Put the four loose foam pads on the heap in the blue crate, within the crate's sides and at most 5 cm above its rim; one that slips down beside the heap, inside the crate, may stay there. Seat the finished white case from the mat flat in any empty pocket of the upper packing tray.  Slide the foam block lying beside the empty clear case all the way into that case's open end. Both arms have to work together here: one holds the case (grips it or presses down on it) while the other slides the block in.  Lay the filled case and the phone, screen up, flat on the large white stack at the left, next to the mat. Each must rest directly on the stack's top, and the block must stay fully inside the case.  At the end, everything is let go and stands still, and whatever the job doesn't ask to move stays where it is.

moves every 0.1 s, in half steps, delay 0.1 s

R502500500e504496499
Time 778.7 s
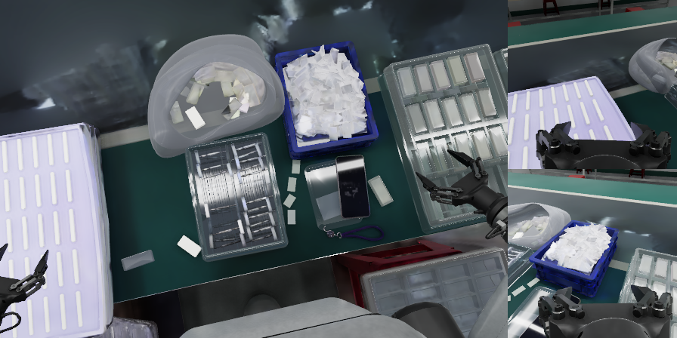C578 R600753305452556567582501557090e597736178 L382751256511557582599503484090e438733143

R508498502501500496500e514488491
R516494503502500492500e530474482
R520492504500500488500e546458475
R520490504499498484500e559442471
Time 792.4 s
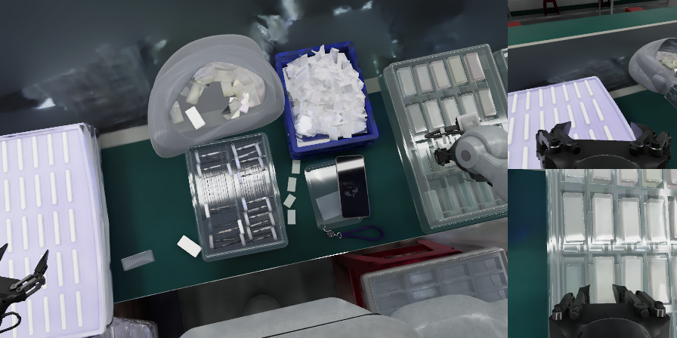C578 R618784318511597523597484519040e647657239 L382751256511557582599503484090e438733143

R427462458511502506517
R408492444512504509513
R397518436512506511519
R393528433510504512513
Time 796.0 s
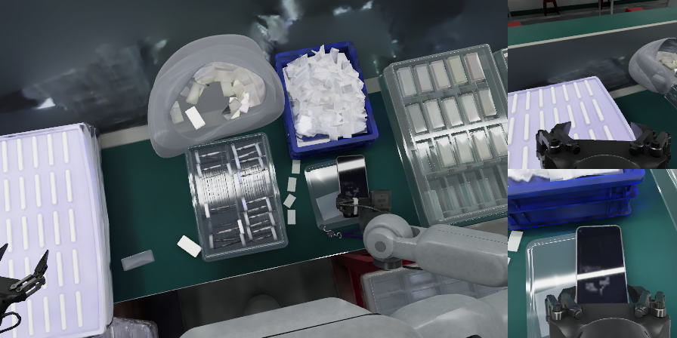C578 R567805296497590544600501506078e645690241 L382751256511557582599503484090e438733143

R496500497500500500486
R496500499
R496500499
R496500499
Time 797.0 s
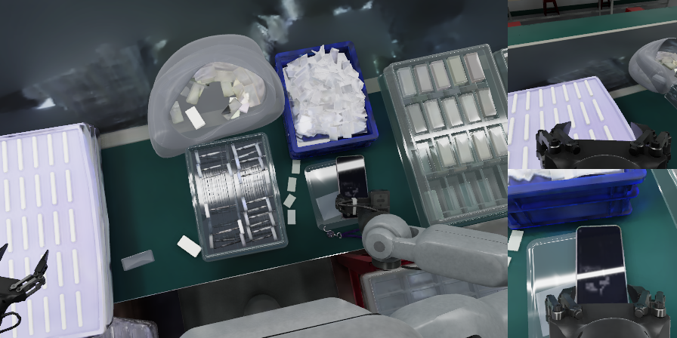C578 R566804295495590542600502508078e645684241 L383752256512557581599502483090e436731142

R534400513502472500490 L564504505485520493500e456456468
R551378519502458498490 L585506505481524492500e438440463
R545382518506452493490 L595510504477528493500
R521396515506450493490 L597510504477530493500
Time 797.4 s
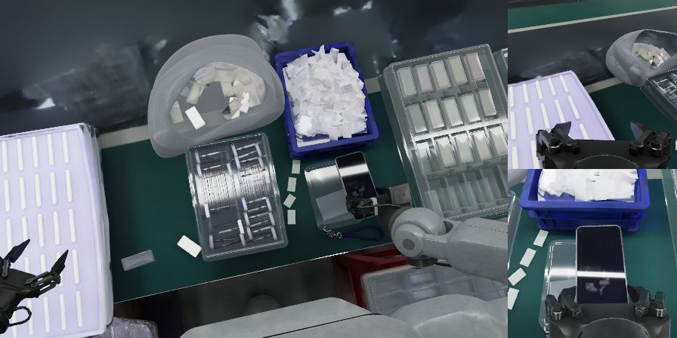C578 R570784295482590539594504535078e647661241 L397753257527566570595494469090e426722138

R458430504505448497490 L596506508478532496500e415438499
R418454501507446495490 L598508508478532496500e390402499
R375478492504448503490e515594505 L597514506478536499500
R359488491501452504490e514642513 L595518505479538504500
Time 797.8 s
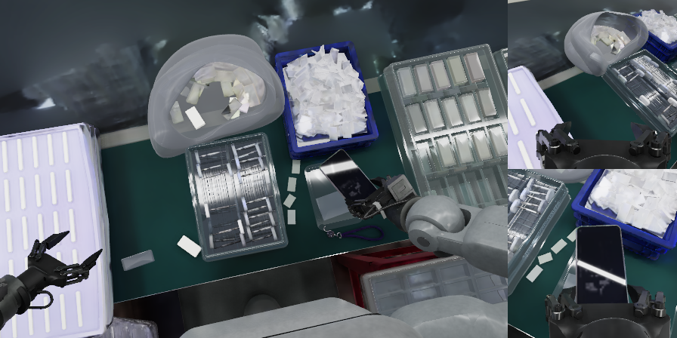C578 R557776291472591530573500568078e646656240 L416753260544574552585486449090e406706142

R350490495503454507490 L594520509482540507500
R344488496507454514490 L594520511482542508500
R400490500502474509490 L556512506489524506500e430424573
R408490499500472500490e449490628 L551514509494526509500
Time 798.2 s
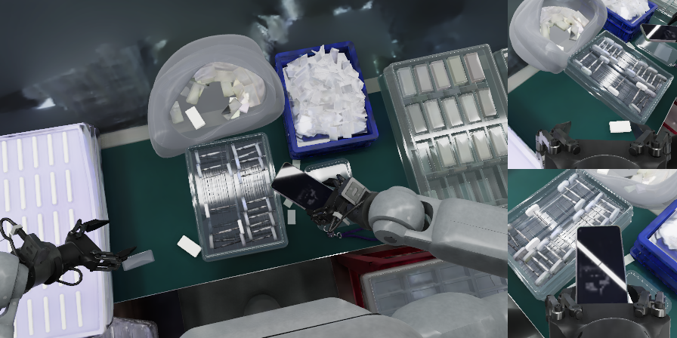C578 R533776286460589521551503586078e645677248 L432755264550581532571483431090e383683160

R387488505503458496490e416468679 L572520517494538511500
R349490497503442495490e379462716 L578520527497546516500
R329488499508430493490e343450735 L568524526500546518500
R327490499510424492490e317438723 L558528526504544519500
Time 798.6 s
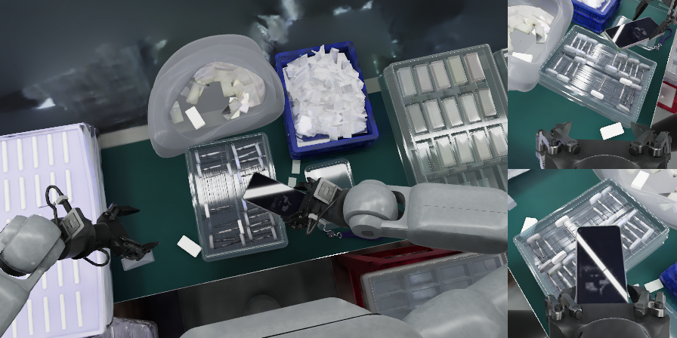C578 R513775282456589509531506595078e631677269 L447759270549586517549488414090e374662189

R334488502511430494490e309438679 L557528528507542518500
R353492498508444500490 L549524529509536514500
R368496489504452501490 L541520527510532510500
R399498493502466500490e374454557 L528514520507522508500
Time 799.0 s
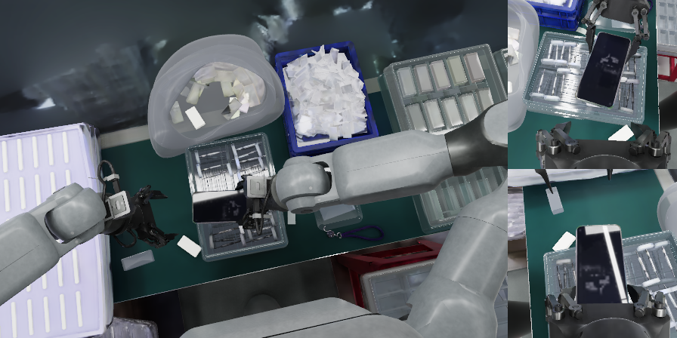C578 R486775279458590493489503599078e602668297 L457763276543590510525498403090e377648218

R425494499502476502490e396444538 L519508516505514505500e522478552
R469498504502486500490 L509506508504508503500e513484527
R488498508
R497498505
